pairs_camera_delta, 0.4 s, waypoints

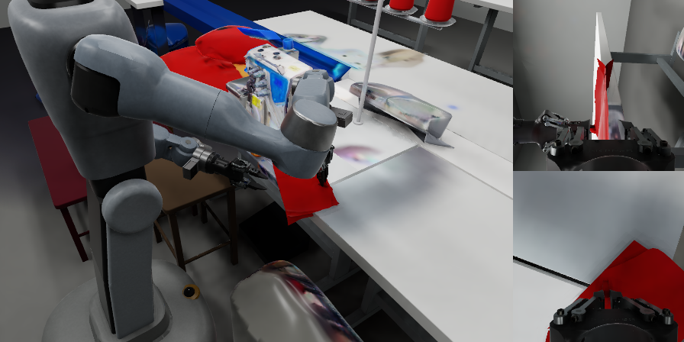R 197 34 1135, 15 82 54, -61 51 -60, 9. L 23 36 1161, 88 33 -35, -5 79 61, 40. Camera 751, 0 -79 -61

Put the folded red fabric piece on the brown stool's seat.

R: position x=-2 y=-1 z=+1 rotation rx=+0.2 ry=-0.1 rz=+0.1 grip=-9 | L: position x=+2 y=+1 z=-1 rotation rx=+0.2 ry=+0.1 rz=-0.2 grip=+1
